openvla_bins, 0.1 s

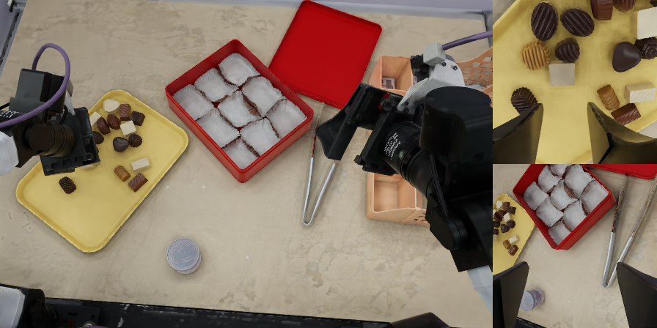R 149 -43 610, -28 -51 81, 90 15 41, 87. L -311 -5 810, -5 1 100, 96 -26 5, 46. Camera 808, 1 -39 -92

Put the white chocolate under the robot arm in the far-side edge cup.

128 128 128 128 128 128 255 128 128 129 126 127 128 133
